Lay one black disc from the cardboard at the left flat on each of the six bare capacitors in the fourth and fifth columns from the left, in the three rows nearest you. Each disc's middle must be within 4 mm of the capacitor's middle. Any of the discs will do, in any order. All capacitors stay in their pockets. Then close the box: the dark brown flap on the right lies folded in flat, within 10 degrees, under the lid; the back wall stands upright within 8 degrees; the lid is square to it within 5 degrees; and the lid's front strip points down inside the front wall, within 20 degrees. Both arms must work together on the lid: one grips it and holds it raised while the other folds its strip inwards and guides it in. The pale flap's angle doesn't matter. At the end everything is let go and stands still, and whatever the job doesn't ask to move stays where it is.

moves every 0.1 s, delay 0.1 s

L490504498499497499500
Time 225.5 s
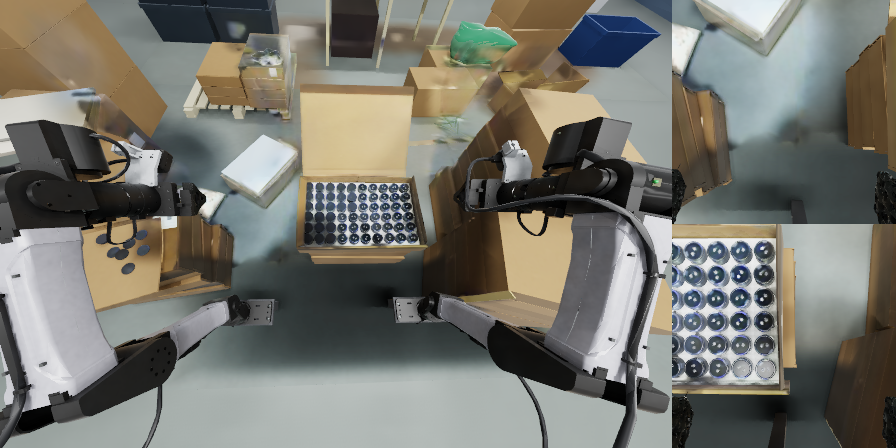C570 R589605308499590544600502499094 L413602305499587549600502499094

L480509495498494499500
L469514493497491498494
L465517492497490498494
L465516494498491497500
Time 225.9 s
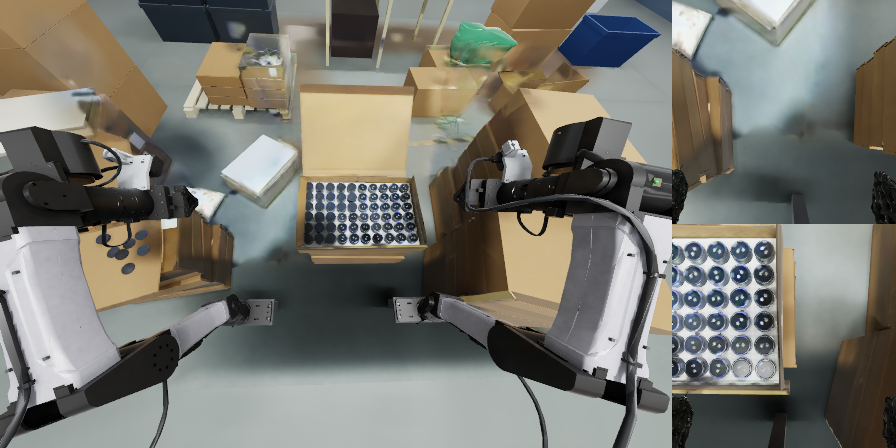C570 R589605308499590544600502499094 L405606302495589545600501509090

L465516495499492497495
L464516497499492497495
L465517497499492497500
L465517498499492497495
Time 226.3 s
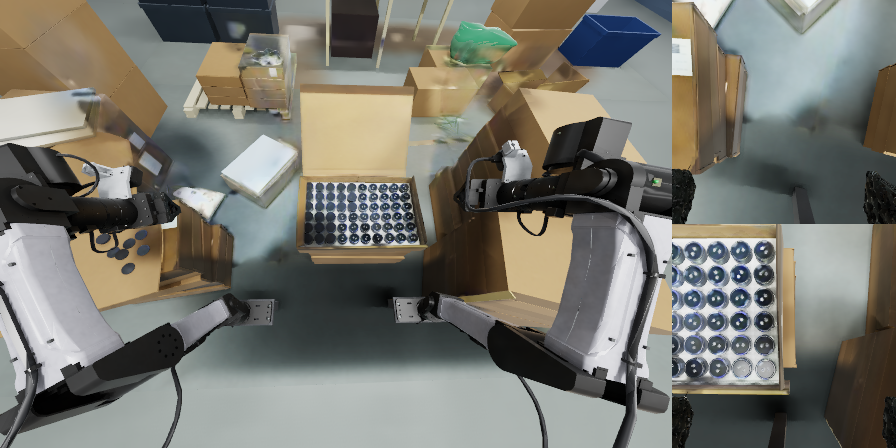C570 R589605308499590544600502499094 L392611298490591541597500523084

L464517497499492496495
L464516497499492496500
L463517496499492497495
L464518496499491497495
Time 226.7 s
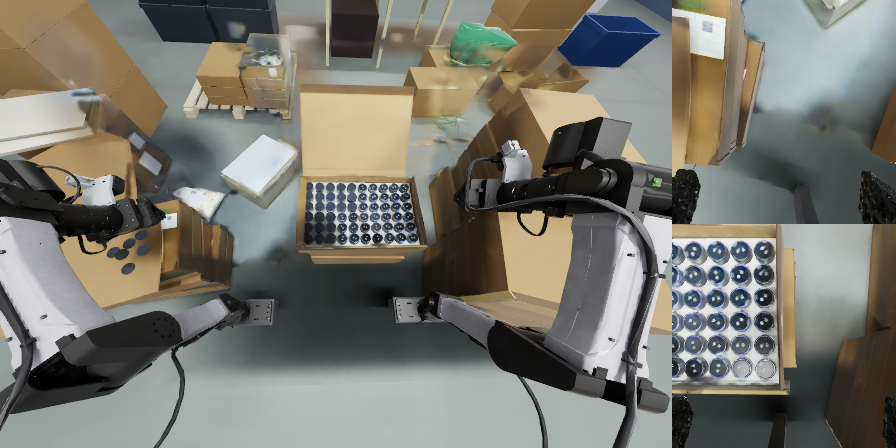C570 R589605308499590544600502499094 L380617295487593536593499536079

L464517496499491497500
L463518496499491497495
L461518495498490497495
L461516495499490498500
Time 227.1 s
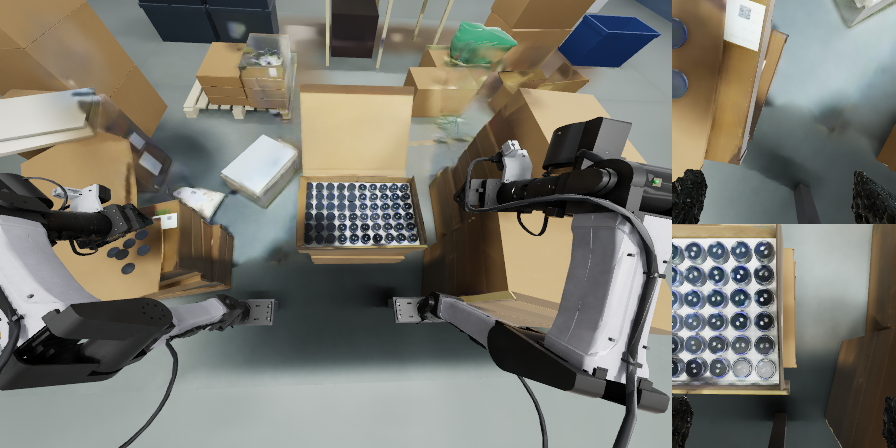C570 R589605308499590544600502499094 L368623293487594531588497548072

L459514495499490499495
L456510495499489500495
L455508495499488501500
L455510494498487500500
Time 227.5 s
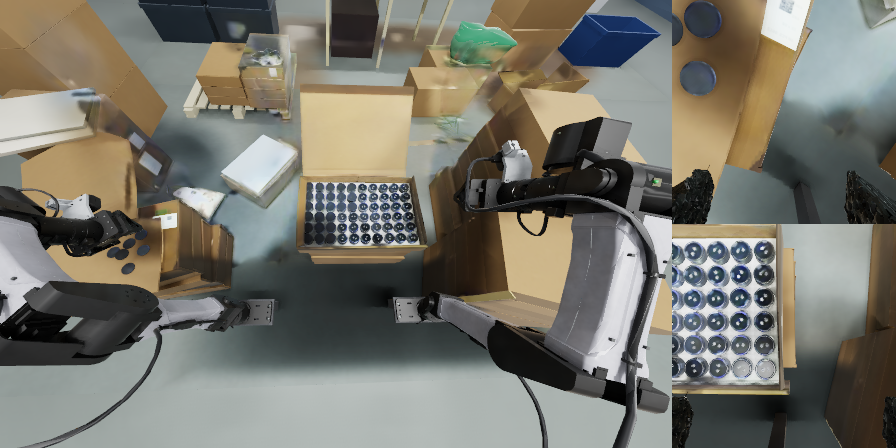C570 R589605308499590544600502499094 L356630290487596526582496557066

L456512492498487500500
L456512492497487500500
L456512491497486500491
L456512491497486499491
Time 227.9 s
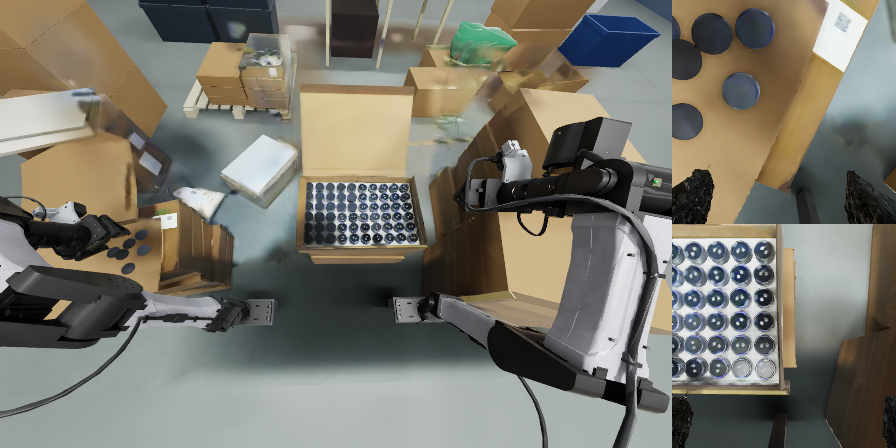C570 R589605308499590544600502499094 L343635288486597521574496567064

L459512490497486499500
L470509491498489499500
L477507492498491499500
L481505493498492499500
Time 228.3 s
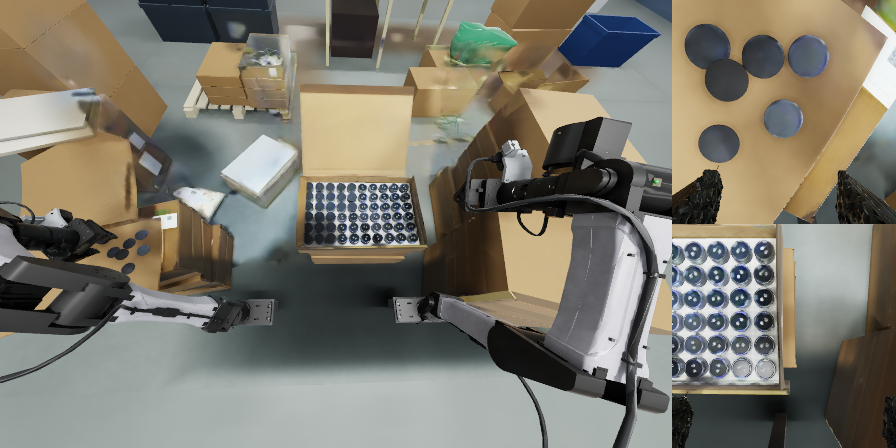C570 R589605308499590544600502499094 L331640286484597516566498575058

L481505494498492499500
L484507492497493498500
L488507492497494497500
L490505492498495497500
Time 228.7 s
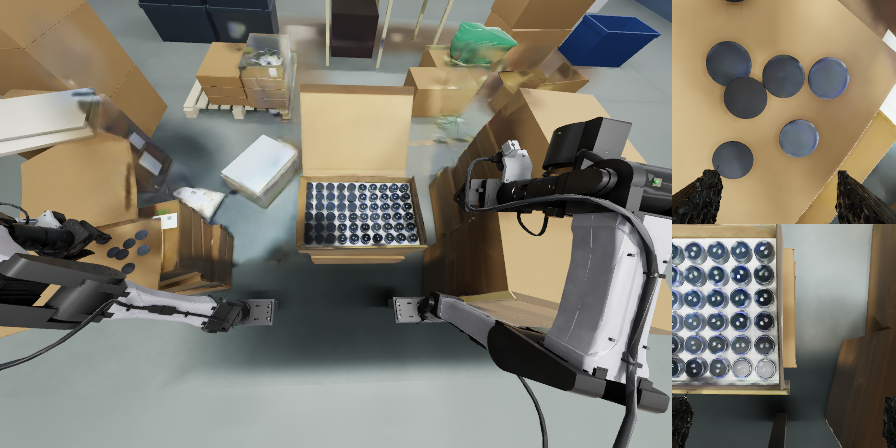C570 R589605308499590544600502499094 L325641286482597515561499579058

L494503493498496497500
L496504492498496497500
L496505492498495497500
L495506492497495496500
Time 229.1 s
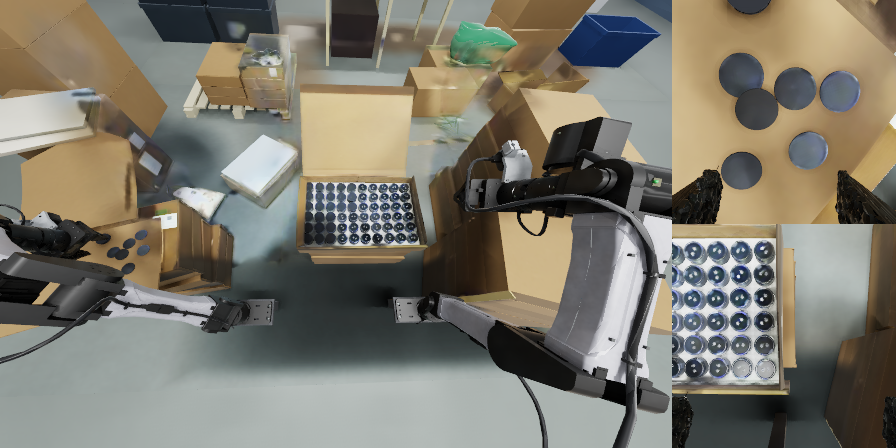C570 R589605308499590544600502499094 L323642285482597515559499580058

L495505493497495496500
L497504493498497497500
L502503493498497496500
L503503493498498496500
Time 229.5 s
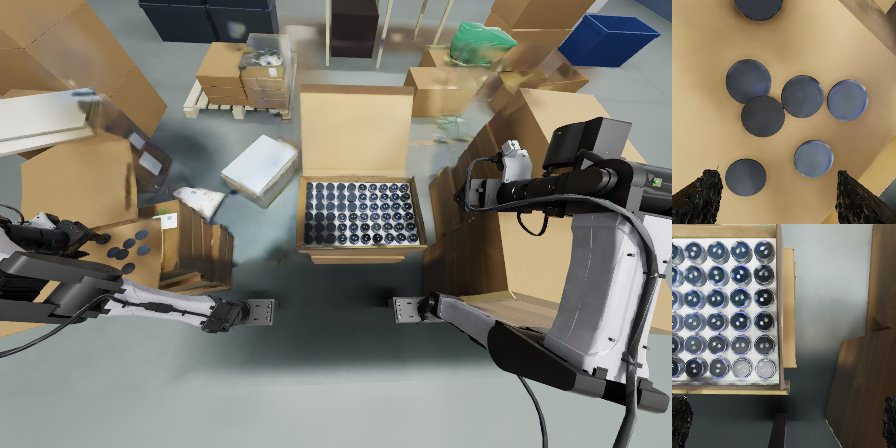C570 R589605308499590544600502499094 L320643285481597514558500582058

L503503493498498497500
L502502494498498497500
L502502494498498497500
L501502496
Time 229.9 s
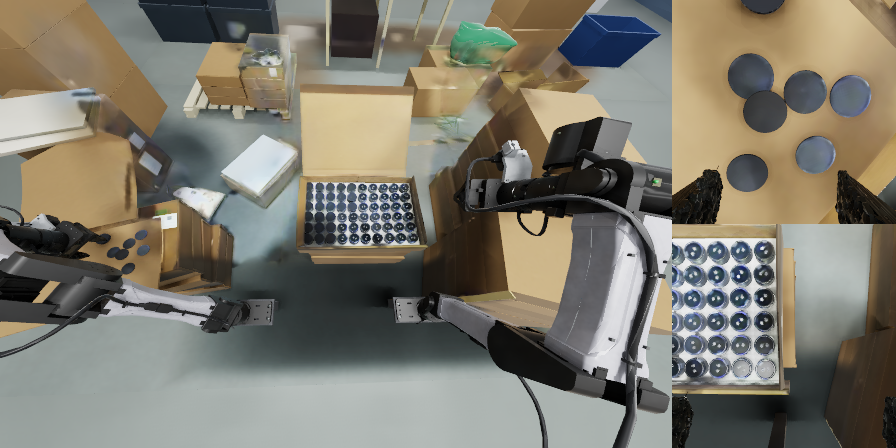C570 R589605308499590544600502499094 L321643284483598513557499582058

L502502498
hold
hold
hold
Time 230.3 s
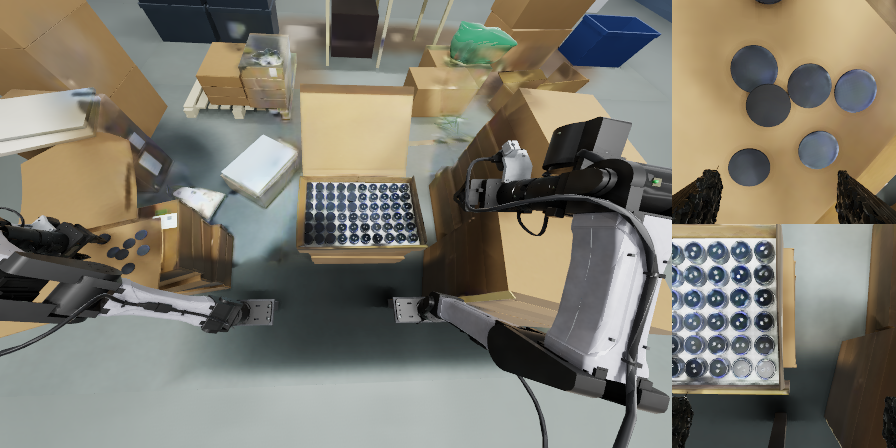C570 R589605308499590544600502499094 L321643283484598511556499583058

hold
L506509504499502502500
L513518507497504502500
L521528509495505504500
L520519515497507508500
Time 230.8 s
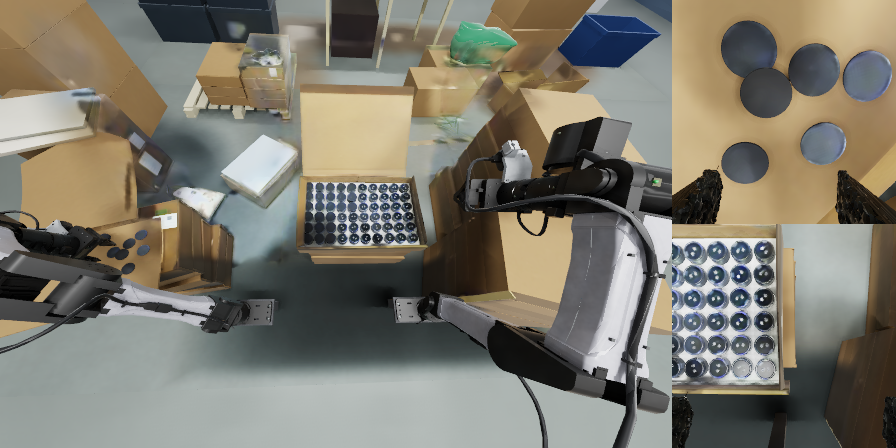C570 R589605308499590544600502499094 L325651282490599507556500583058

L514508519499507512500
L505499517501506514500
L499500512502503513500
L497502508502502511500
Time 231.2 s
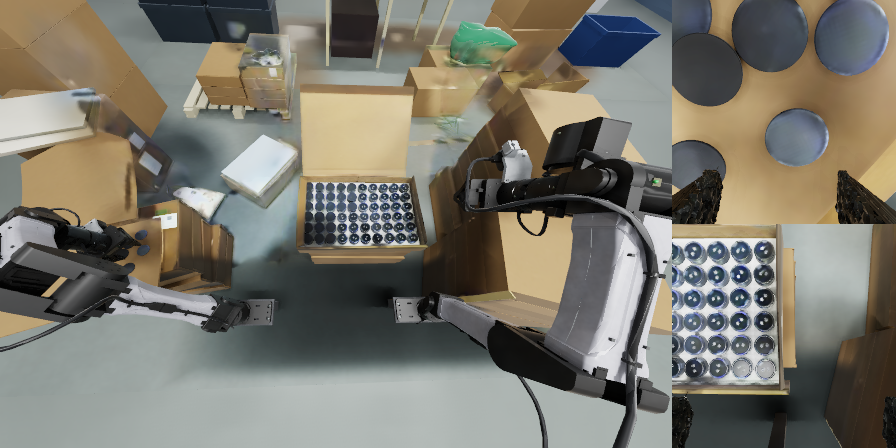C570 R589605308499590544600502499094 L332659285489599502562506578058

L496501508503502510500
L496498508503502509500
L497495509504502509500
L497494509504502509500
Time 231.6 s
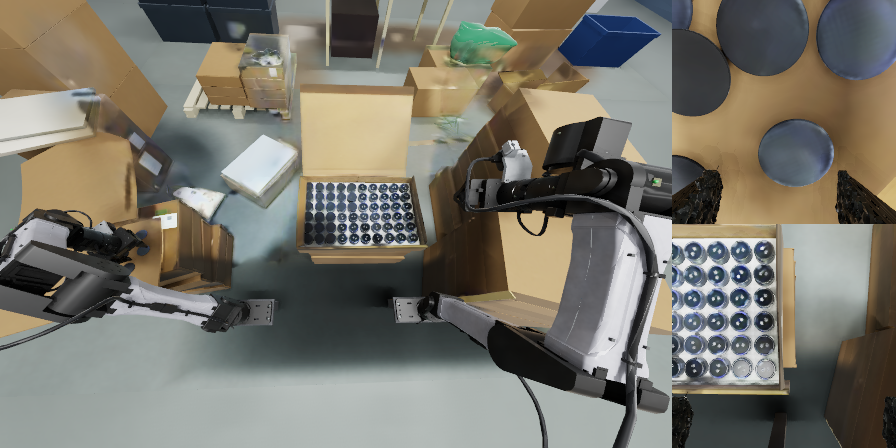C570 R589605308499590544600502499094 L333664285486599501562508578058

L499494508504502508500
L499495508503503508500
L499493508503503508500
L498490508503502507500
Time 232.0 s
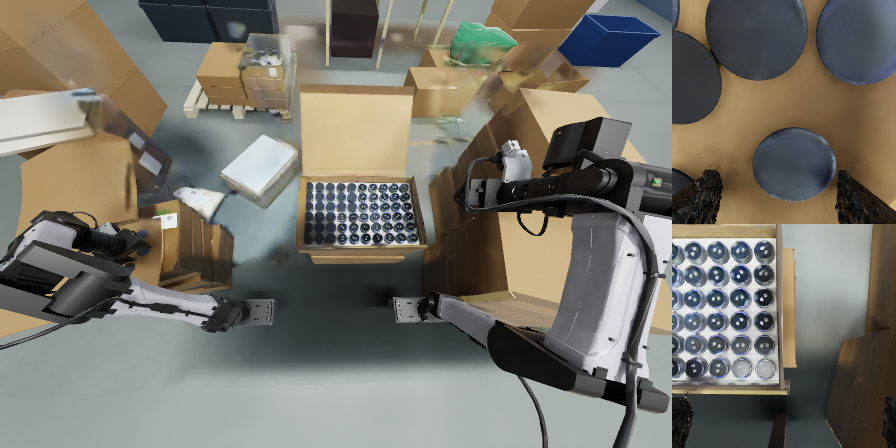C570 R589605308499590544600502499094 L333667285484599501562509578058

L498487508503502507500
L498487508503502506500
L499487507503502506500
L499487507503502506500
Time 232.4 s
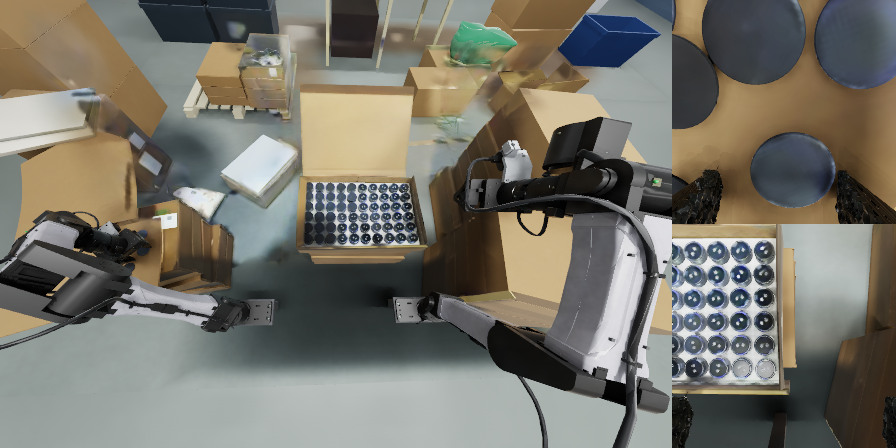C570 R589605308499590544600502499094 L333667285482598502562510578058

L499489506503502505500
L499493504502501503500
L499499501
L501502500
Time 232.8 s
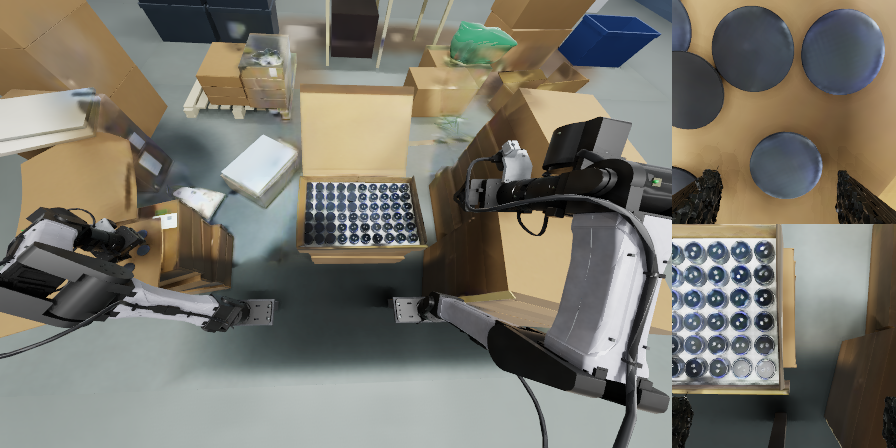C570 R589605308499590544600502499094 L332663287477597505562511577058

L501502500
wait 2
L501506500499501499500
L501509500499501498500
L501512501498501497500
L501514501498501497500
L501517501497501496500
L501520501497501495500
L501521500497501495500
L500517500497500496500
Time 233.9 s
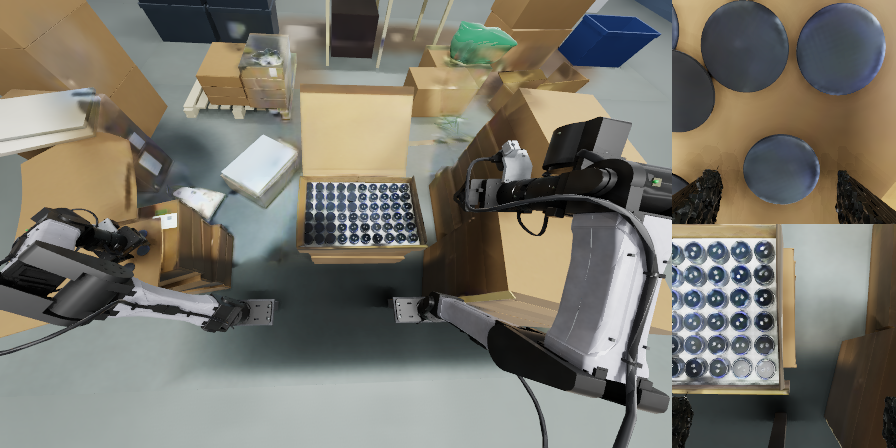C570 R589605308499590544600502499094 L333665287479598504563510577058

L499512501498500497500
L499511501498500497495
L499511501498500497495
L499510501498500498495
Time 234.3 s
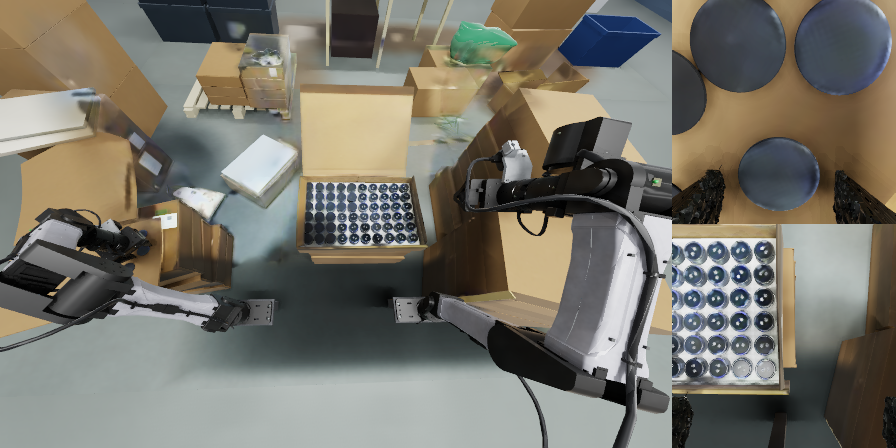C570 R589605308499590544600502499094 L333667287480598503563510577055

L499508500499500498495
L500507499499500498495
L500507498499500498495
L500507497499500499495
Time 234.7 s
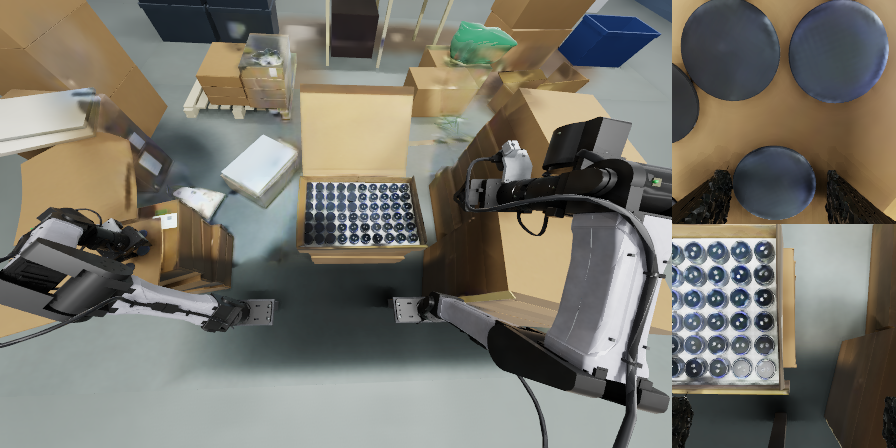C570 R589605308499590544600502499094 L333667288481598503564510577048

L500507497499500499495
L500506496499500499495
L500506496498500499495
L501506497498500499495
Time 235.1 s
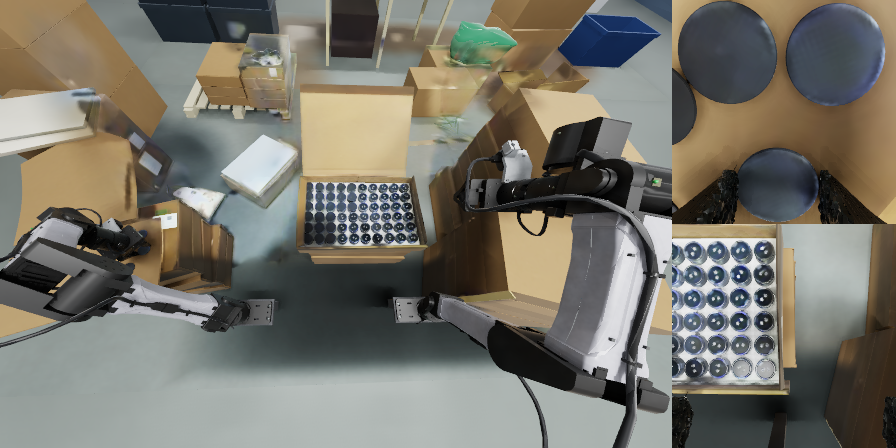C570 R589605308499590544600502499094 L332667288481598504564510576041

L501506497498500499495
L501506496498500499495
L501506496498500499495
L501506496498500499508
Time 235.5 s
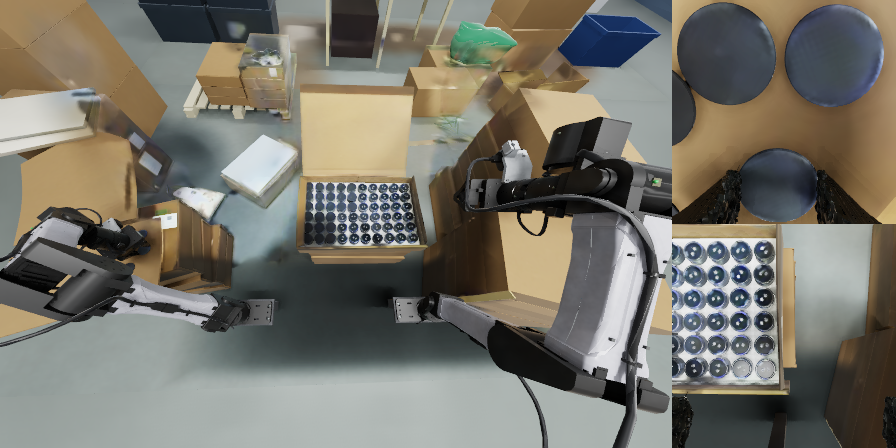C570 R589605308499590544600502499094 L332667288481598504564510576039

L501506496
L501506496
L501506496
L501506496
L501506496
L501506496
L501506496
L501506496
L502499497499500500506
L502492498500500502500
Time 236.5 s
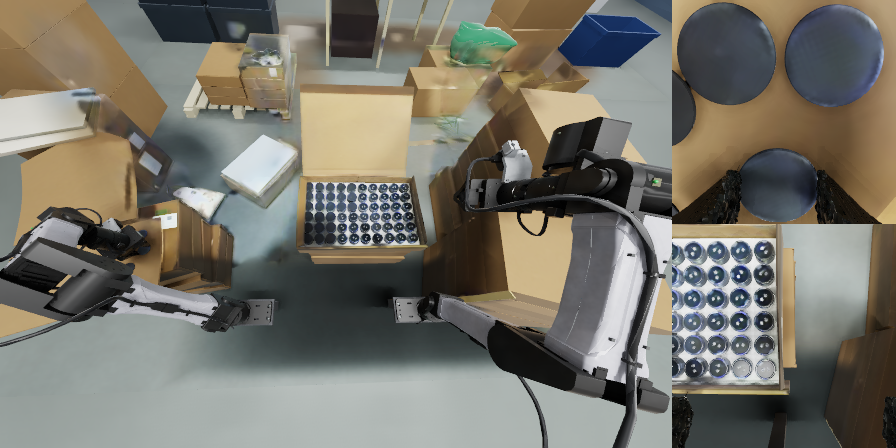C570 R589605308499590544600502499094 L332667288481598504564510576039

L502482498
L502471496499500500500
L517458497499504499500
L532448500500508499500
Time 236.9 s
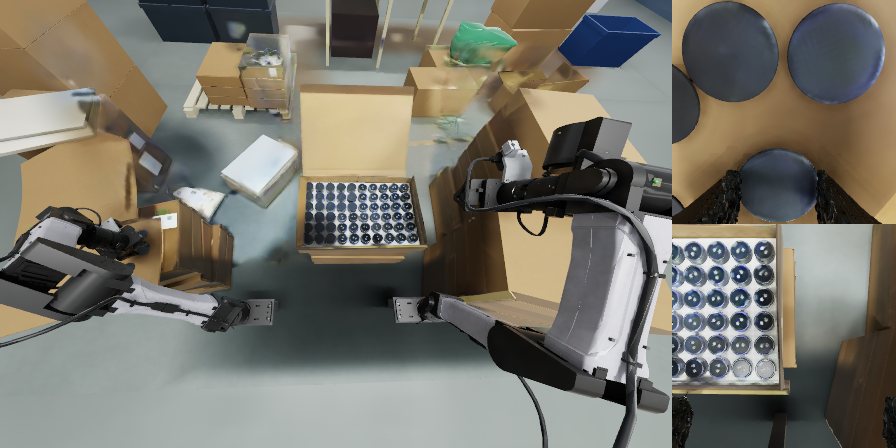C570 R589605308499590544600502499094 L332666288481598503564510576039

L548456500500512499500
L556462502501514500500
L557473500502514499500
L554482499502514498500
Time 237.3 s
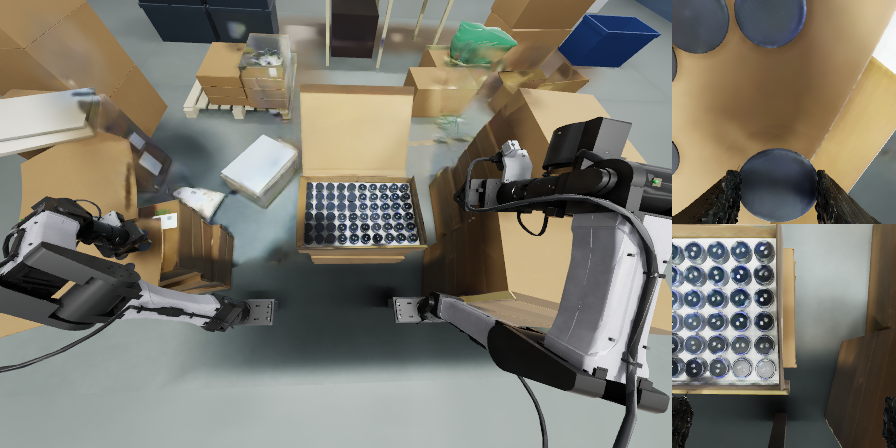C570 R589605308499590544600502499094 L343658289482598504572511569039

L552485500502514498500
L551484501503514499500
L552483504504514500500
L552483504505513500500
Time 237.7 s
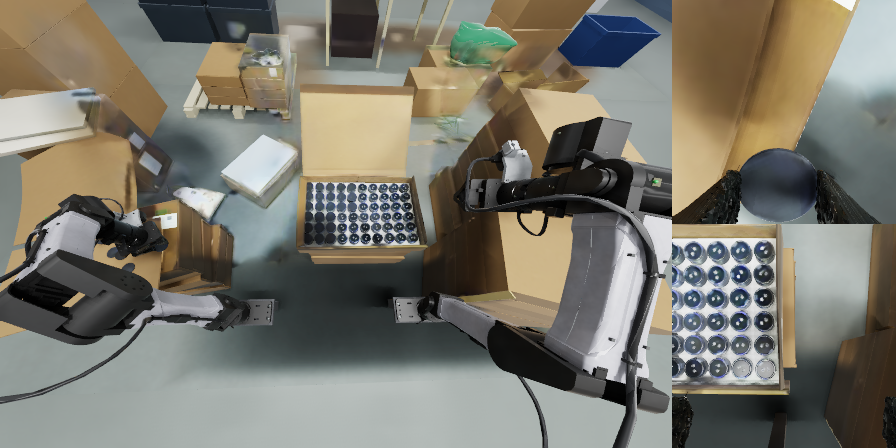C570 R589605308499590544600502499094 L358657289485599503581510558039

L551484504505513499500
L550485503505513499500
L551487502505513498500
L552488501505513498500
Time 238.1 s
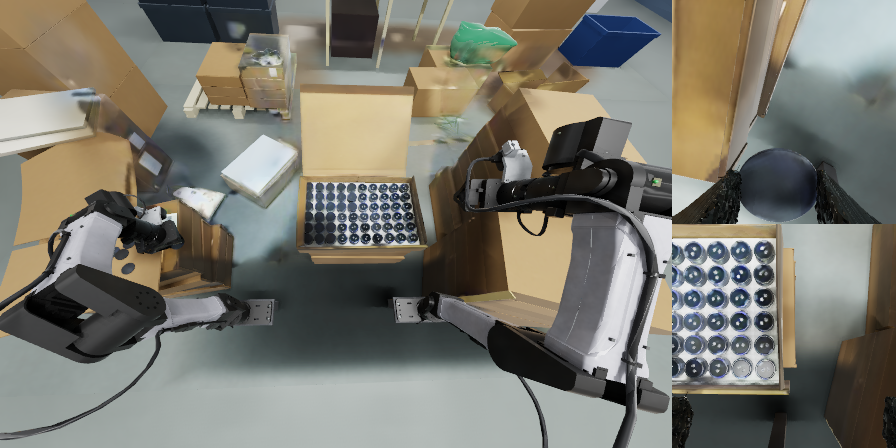C570 R589605308499590544600502499094 L372656291485599506588510546039

L553488501505512497500
L553489500504512497500
L553490499504511497500
L553491497504510496500
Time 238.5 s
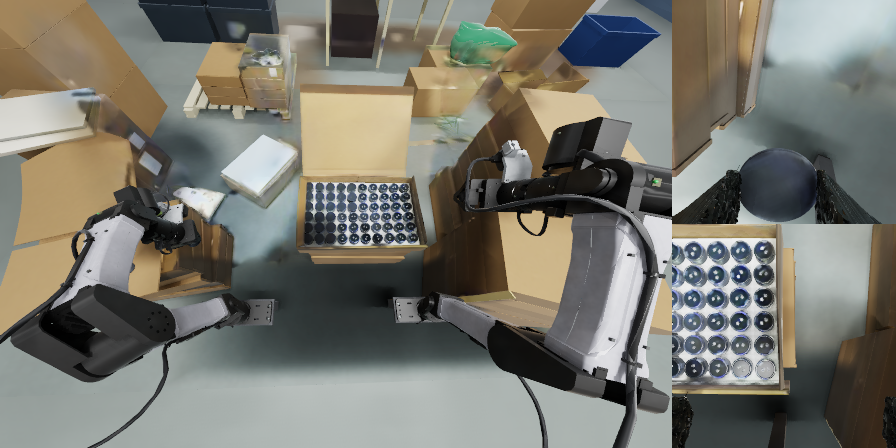C570 R589605308499590544600502499094 L386655293487599510595510531039

L553491496503510496500
L552491496503509496500
L552492495503509495500
L551492494502508495500
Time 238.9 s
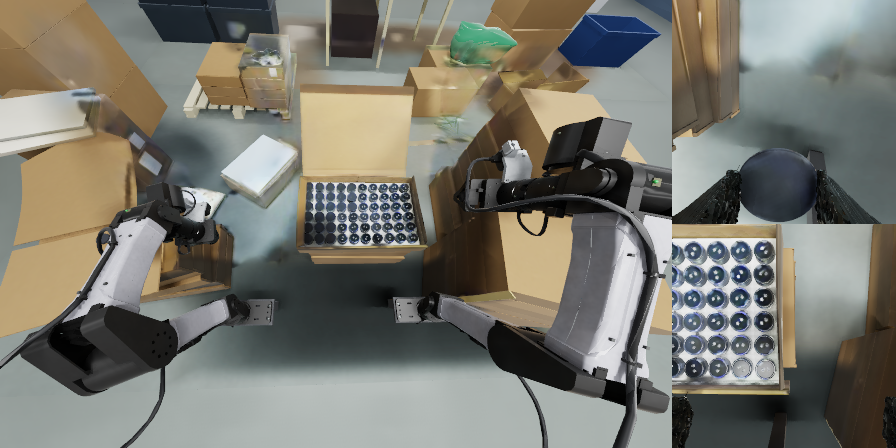C570 R589605308499590544600502499094 L401655295489599512598509516039

L550492493502508495500
L550493493502508496500
L550493492502508496500
L547493492502507496500
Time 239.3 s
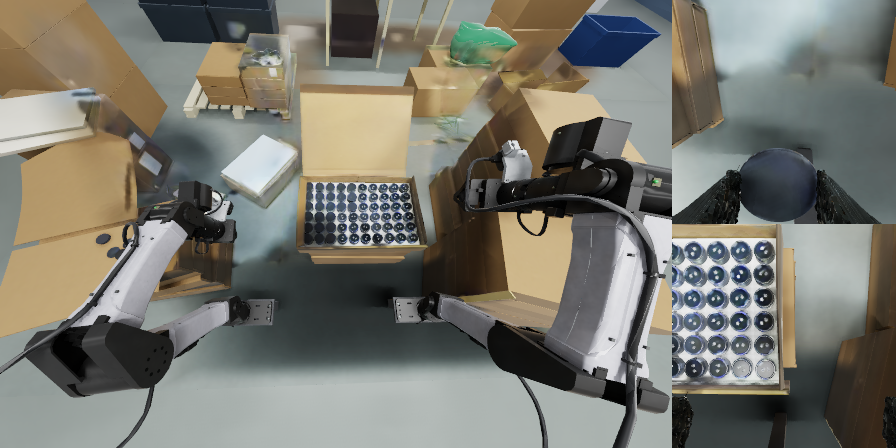C570 R589605308499590544600502499094 L417655297492599514600508502039

L545493492502507496500
L545493492502507496500
L544493493501507496500
L544492495501507496500
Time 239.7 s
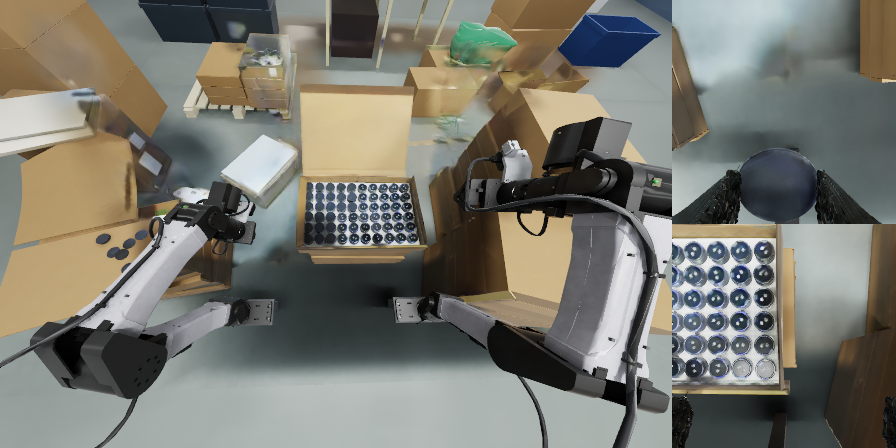C570 R589605308499590544600502499094 L432655297496599516599506488039

L544492498501507496500
L544490501502507496500
L545488502503508495500
L546488503504508495500
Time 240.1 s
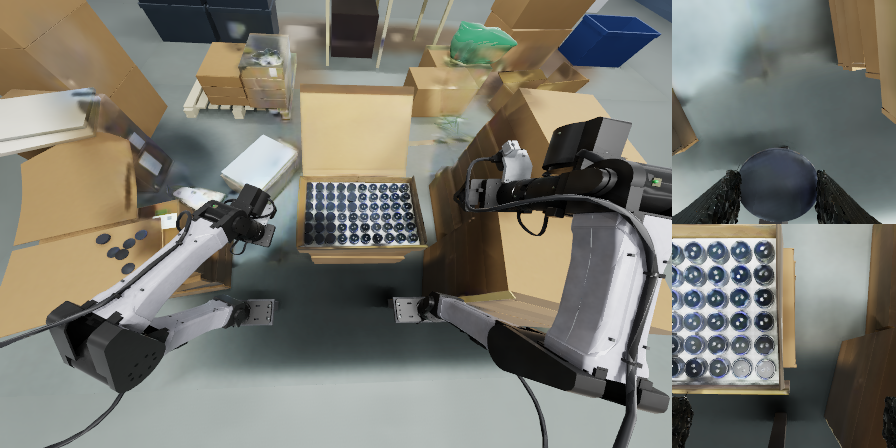C570 R589605308499590544600502499094 L446656296498599514597505475039

L546488504504508495500
L547488505504508495500
L547488506504509494500
L546487507504509494500
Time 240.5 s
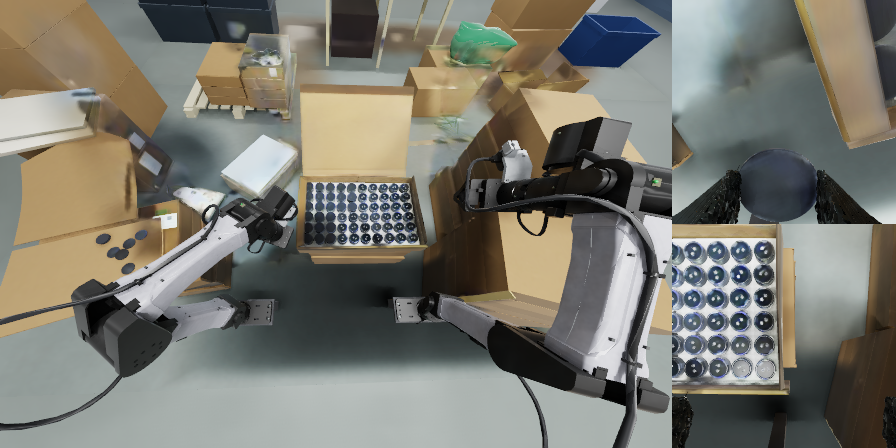C570 R589605308499590544600502499094 L460656296500599513593505463039

L547487506504509494500
L549487506503509494500
L549487505503509494500
L549487505503510494500
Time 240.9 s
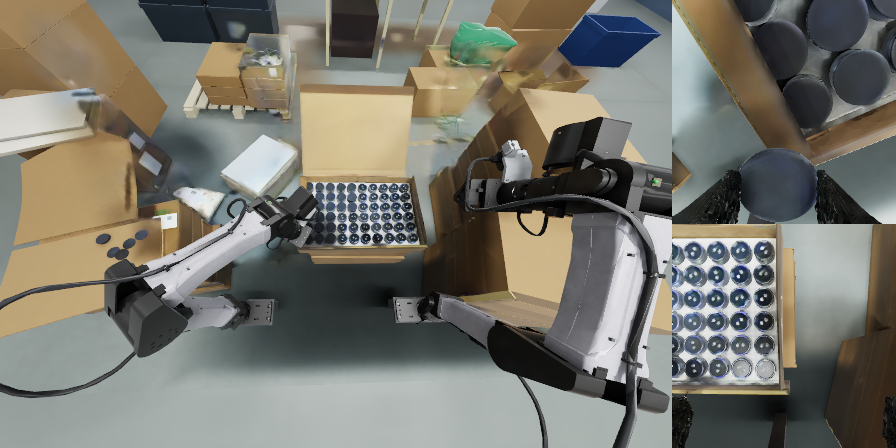C570 R589605308499590544600502499094 L474656298502599514587505452039

L548487503502510493500
L548486503502511493500
L548488503502511493500
L550489502502513493500
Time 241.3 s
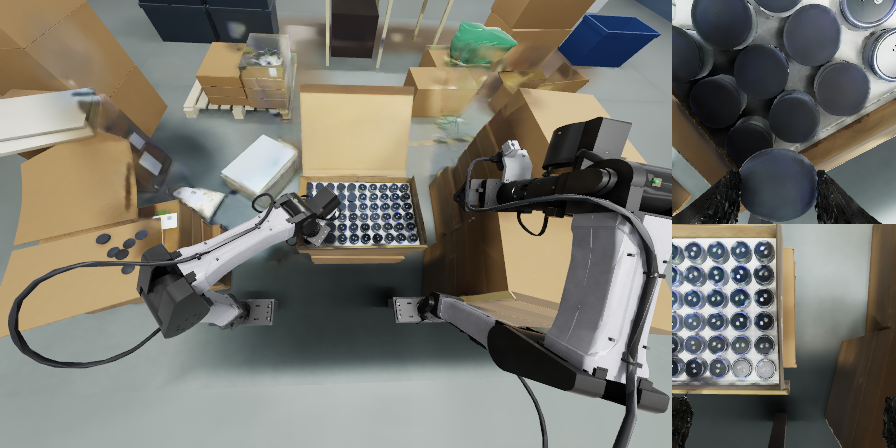C570 R589605308499590544600502499094 L487656300505599515582504442039

L548491501501513494500
L535489499501509494500
L525496499501507493500
L518501499502505492500
